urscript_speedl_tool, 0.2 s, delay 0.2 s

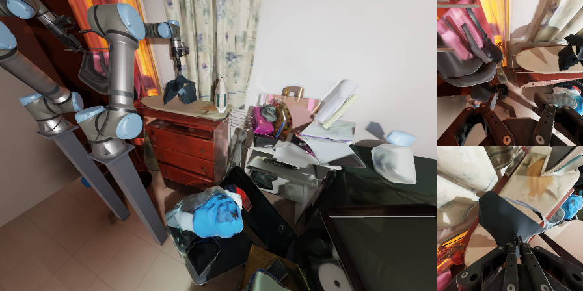R -309 237 1278, -1 100 0, 28 0 -96, 9. L -955 81 1202, 22 89 40, 91 -4 -42, 87. Camera 492, -1 60 80, 100 1 0

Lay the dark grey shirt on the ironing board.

speedl(in_tool([0.023, 0.019, 0.050, 0.00, 0.00, 0.00]), a=5) # right
rq_move(255) # right
speedl(in_tool([0.000, 0.000, 0.000, 0.00, 0.00, 0.00]), a=5) # left
rq_move(1) # left
